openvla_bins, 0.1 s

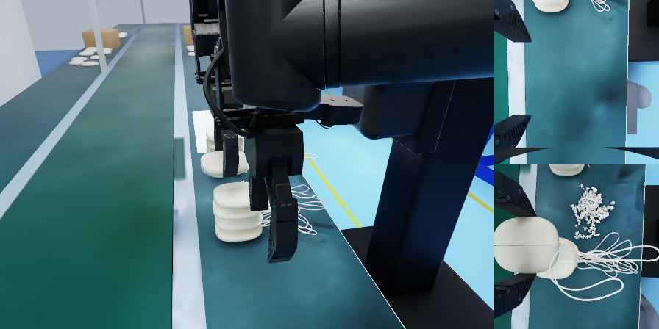R -45 5 706, -2 88 48, 23 47 -85, 88. L 28 109 472, -1 90 44, 17 44 -88, 108. Camera 492, 1 -88 -47

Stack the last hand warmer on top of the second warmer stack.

129 131 127 128 129 128 175 128 128 128 128 128 128 254
